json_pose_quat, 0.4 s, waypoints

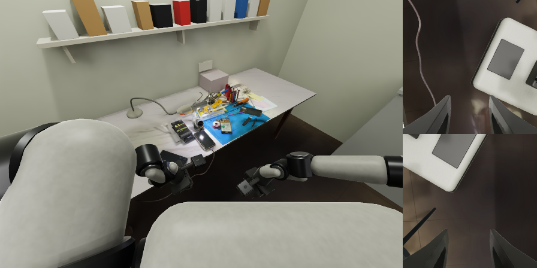R 297 -139 96, -14 23 -96, 86 52 0, 37. L 306 113 160, 16 -34 -93, -91 -42 0, 34. Base. Camera 63 59 683, 69 0 -72, 0 -100 0
{"right": {"position": [0.297, -0.139, 0.096], "rotation": [0.118, -0.487, -0.863, -0.068], "gripper": 0.037}, "left": {"position": [0.306, 0.113, 0.160], "rotation": [0.105, 0.828, -0.527, 0.161], "gripper": 0.034}, "base": [0.000, 0.000, 0.000]}

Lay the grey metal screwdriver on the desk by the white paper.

{"right": {"rotation": [0.118, -0.487, -0.863, -0.069], "gripper": 0.036}, "left": {"rotation": [0.106, 0.828, -0.527, 0.162]}, "base": [0.018, -0.008, 0.027]}
